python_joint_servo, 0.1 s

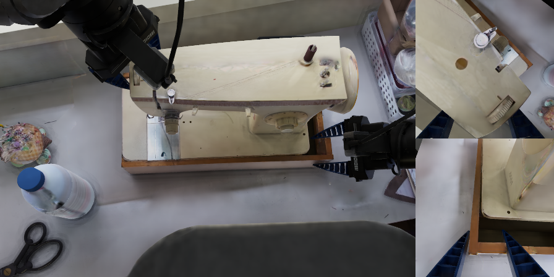R joints -21 -54 31 -63 62 -65 -32, 332 -231 50, 9 76 -64, 99 2 17, 50. L joints -92 50 -81 -72 -67 -75 5, 437 102 242, -11 -26 -96, -72 69 -10, 63. Camera 136 4 900, 26 -1 -97, -4 -100 0
right.servo_j([-0.370, -0.943, 0.548, -1.091, 1.080, -1.140, -0.558])
right.gripper.move(0.050)
left.servo_j([-1.608, 0.869, -1.417, -1.265, -1.170, -1.302, 0.089])
left.gripper.move(0.063)

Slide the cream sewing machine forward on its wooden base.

right.servo_j([-0.333, -0.955, 0.557, -1.136, 1.083, -1.138, -0.558])
right.gripper.move(0.035)
left.servo_j([-1.601, 0.900, -1.426, -1.339, -1.166, -1.301, 0.058])
left.gripper.move(0.061)
